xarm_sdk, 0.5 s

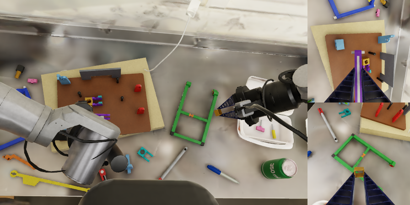R 387 -321 115, -7 62 -78, 92 35 20, 20. L 341 130 139, 44 30 -85, 87 8 48, 15. Camera 142 10 878, 32 -13 -94, 1 -99 14
right.set_servo_cartesian([387.5, -321.4, 114.8, 165.7, -36.0, 119.5])
right.set_gripper_position(164)
left.set_servo_cartesian([340.7, 129.7, 138.5, 150.3, -12.8, 102.6])
left.set_gripper_position(121)

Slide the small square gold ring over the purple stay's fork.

right.set_servo_cartesian([395.5, -257.8, 128.6, 156.0, -42.3, 129.3])
right.set_gripper_position(0)
left.set_servo_cartesian([393.5, 100.6, 147.9, 142.7, -5.7, 104.3])
left.set_gripper_position(0)
